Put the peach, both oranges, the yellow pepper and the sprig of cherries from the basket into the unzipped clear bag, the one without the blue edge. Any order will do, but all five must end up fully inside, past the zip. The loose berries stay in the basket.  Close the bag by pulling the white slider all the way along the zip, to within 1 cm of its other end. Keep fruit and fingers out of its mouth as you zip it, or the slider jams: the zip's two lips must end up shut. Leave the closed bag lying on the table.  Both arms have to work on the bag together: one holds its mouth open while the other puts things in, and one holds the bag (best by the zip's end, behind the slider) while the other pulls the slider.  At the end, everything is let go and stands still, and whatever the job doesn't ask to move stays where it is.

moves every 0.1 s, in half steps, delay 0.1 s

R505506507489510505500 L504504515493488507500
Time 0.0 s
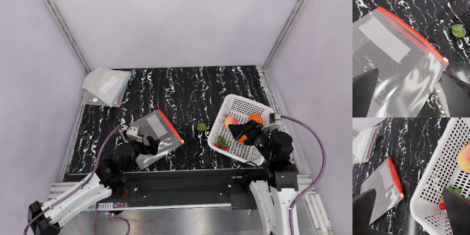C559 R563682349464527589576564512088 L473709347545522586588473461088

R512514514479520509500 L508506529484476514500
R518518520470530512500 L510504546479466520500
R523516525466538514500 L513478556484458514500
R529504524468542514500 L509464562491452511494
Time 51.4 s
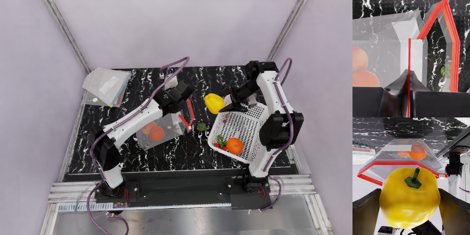C559 R543686375436576493516504401072 L500691378500567574598485514001

R407454533533466559490
R407454535533468560490
R413452534533470559490
R424450529532474554490
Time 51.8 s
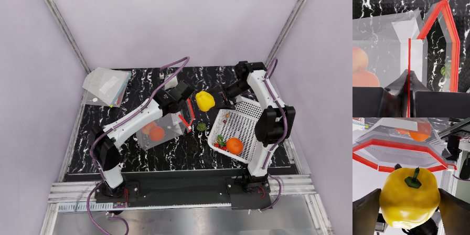C559 R529685378421560487528516405072 L500691378500567574598485514001

R434448526530476550490
R455450521527484540490
R462454517524486537490
R466456514522488533490
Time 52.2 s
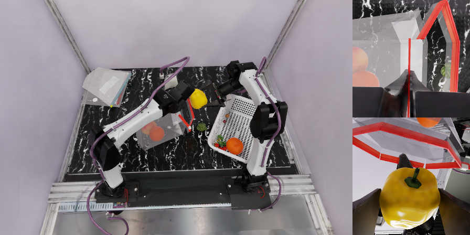C559 R523683380415551485532526409072 L500691378500567574598485514001

R466460514520488533490
R466462514518488530490
R468462514518488530490
R468460514520488531490
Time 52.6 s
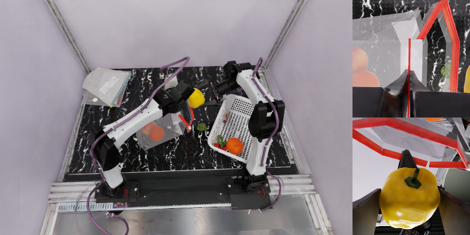C559 R520682381413545482534529411072 L500691378500567574598485514001

R470458514520488531490
R474460511519490527490
R483460510517492524490
R487462506516494520490
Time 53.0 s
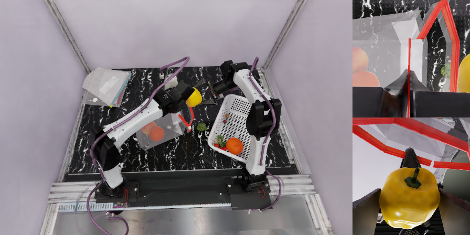C559 R518682381411542481535533412072 L500691378500567574598485514001

R489464507514496520490
R491466507514496518490
R491466507514496518490
R491468507512496516490
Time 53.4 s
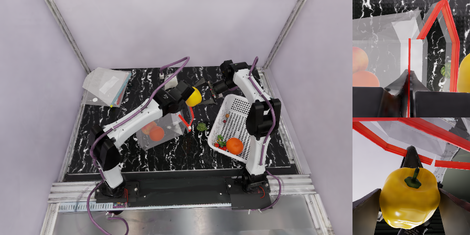C559 R517679382410539481534537414072 L500691378500567574598485514001

R493476505508498513490
R496488501503498508490
hold
hold
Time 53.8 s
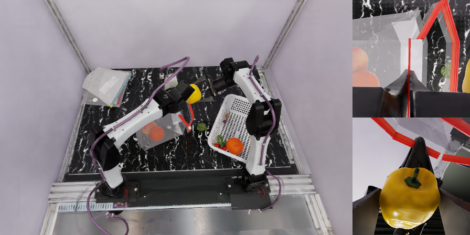C559 R516676382408535482533542415072 L500691378500567574598485514001

R500504498
R500504498
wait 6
R474518497499502496490
R450534494
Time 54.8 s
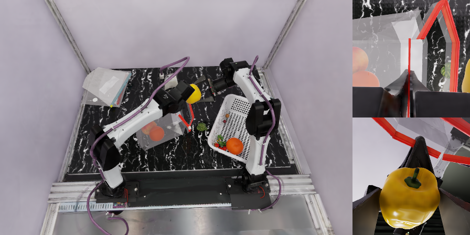C559 R515679382408535481533540415072 L500691378500567574598485514001

R452530494
R460532497505502495490
R475532505513506496490
R489552505511508495490
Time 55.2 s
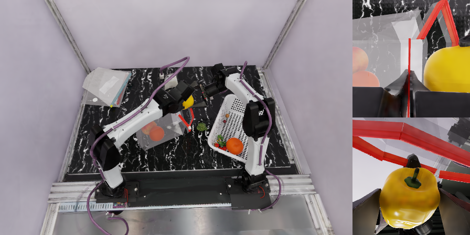C559 R508688380409535477536536414072 L500691378500567574598485514001

R496562503511508493490
R498562502514506486490
R502562502515506478490
R506568499514508469490 L500502500
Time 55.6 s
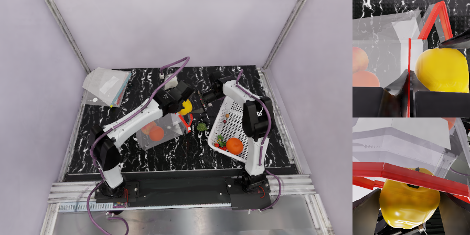C559 R508698379410539478536534413072 L499692378499568574598486514001

R509578495513508461490 L504502500
R509586493512508455490 L504504502500498502500
R507588493512508451490 L507500505501498506500
R487580490511508459490 L507502507501498510500
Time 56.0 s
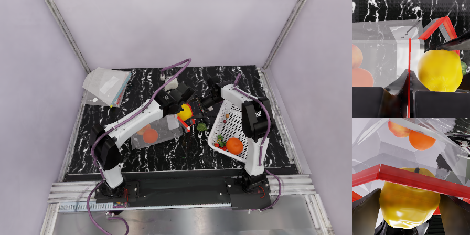C559 R507711376418553479540528413072 L497696377495570571599494513001

R471572488508508467490 L507498507503498510500
R455552490509508477490 L505488509505496509500
R450534496510508483490 L507478511507496507500
R455522503510508487490 L511474511508498503500
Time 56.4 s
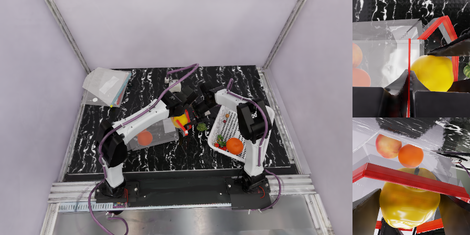C559 R501718372423560479543524413072 L496700377488571569599505513001

R472516511509510491490 L513472510508498499500
R478512513509510493490 L511476507506498499500
R482512512507508495490 L511478505506498499500
R481512510507508495490 L509480505506500499500
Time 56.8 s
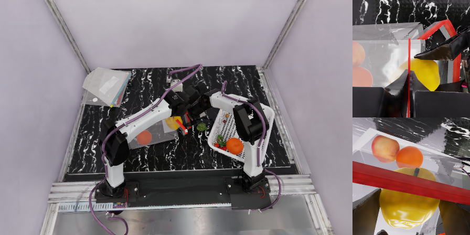C559 R496720371424562481542525413072 L496700377485570570599508514001

R481512508507506495490 L508480503506500501500
R481512506505506495490 L508482503
R481514506505506495490 L510484503504500500500
R481514506505506495490 L512484503
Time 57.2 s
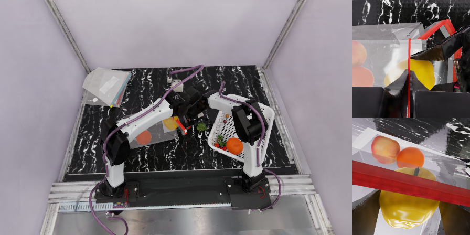C559 R494720370424563481542525413072 L495700377483570570599510514001

R483514506504506497490 L512484503504500500500
R489512509504506497490 L512482503
R495512509504506497490 L512480503
R499512512504506497490 L510478503504500497500
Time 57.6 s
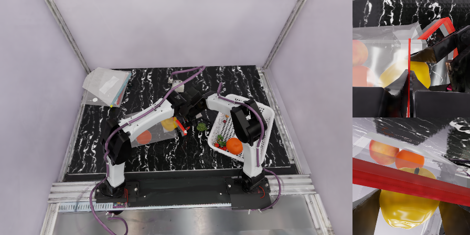C559 R492720370424563482542525413072 L496701377482570570598512514001

R499512512504506497490 L510478501505500495500
R499512510504504497490 L510480501505500495500
R501512510502504496490 L510484501503500494500
R501512508502504496490 L512486501503500494500
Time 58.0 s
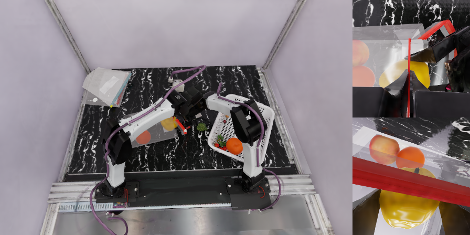C559 R492720370424563482542527413072 L495700378481569570598513514001

R503512508500504496490 L512488499503502494500
R503512506500504496490 L512492499501502492500
R503512506 L512492498501502492500
R503510504 L512492498501502492500
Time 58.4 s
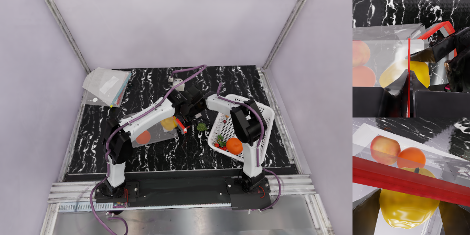C559 R491721371424563484541527413072 L495699378480569570598513515001

R503510504 L510492497501502492500
R504508502 L510492499501502492500
R504508502 L510492499501502492500
R504508502500502496517 L510492499501502494500
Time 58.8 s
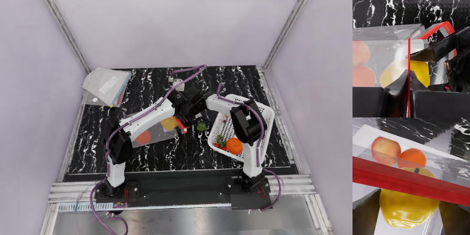C559 R492721371424563484541527413072 L495699378481569570598513515001

R504508502500502498517 L510492499501502494500
R502506502500502498516 L508492499
R504506500 L508490501503500494499
R504508500 L508490501
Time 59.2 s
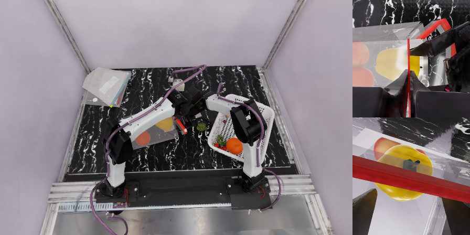C559 R491721371424563484540527412085 L496700378481569570598513514002

R504508500 L506490501
R504508500 L506490501
R522484503 L506490501
R540460505 L506490501
